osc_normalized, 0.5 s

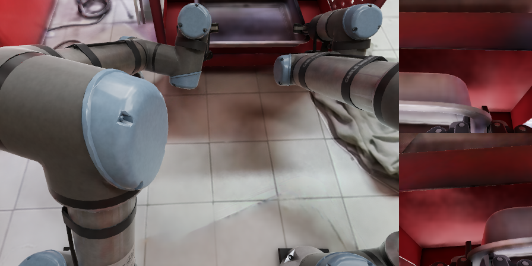R 748 -360 170, 71 5 -70, -2 100 6, 17. L 741 0 171, 71 -2 -70, -2 100 -5, 17. Camera 57 -6 767, 44 0 -90, 1 -100 1

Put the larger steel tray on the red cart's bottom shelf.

[0.052, 0.003, -0.326, 0.000, 0.000, 0.000, 0.99, 0.053, -0.002, -0.325, 0.000, 0.000, 0.000, 1.00]
